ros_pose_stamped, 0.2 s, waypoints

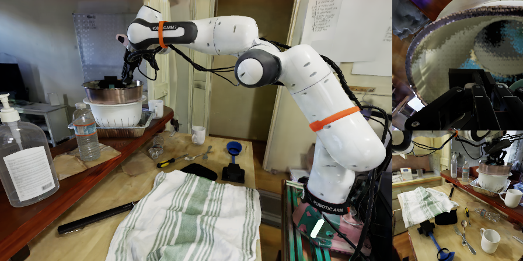R 864 -60 374, 52 2 -86, -66 65 -38, 10. Camera 208 629 519, 35 -86 -38, -92 -39 4
pose: {position: {x: 0.8640, y: -0.0603, z: 0.3742}, orientation: {x: -0.406, y: 0.874, z: -0.104, w: 0.248}}
gripper: {position: 0.0099}

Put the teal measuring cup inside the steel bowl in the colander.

pose: {position: {x: 0.8712, y: -0.0617, z: 0.3494}, orientation: {x: -0.395, y: 0.869, z: -0.120, w: 0.273}}
gripper: {position: 0.0004}
